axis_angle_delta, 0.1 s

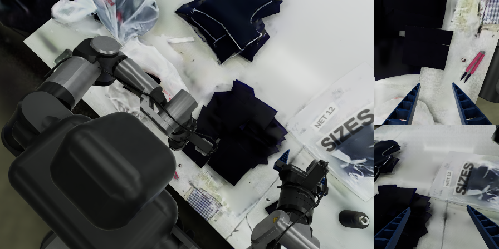R 440 -322 231, 79 21 -57, 23 -97 -3, 101. L 256 8 102, 4 -14 -99, -98 -19 -1, 55. Camera 110 -144 1150, 18 17 -97, 69 -72 0

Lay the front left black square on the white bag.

left position: -0.8 -2.3 -1.9; rotation: 0.62 0.07 -0.78 5.7; gripper: 4.8
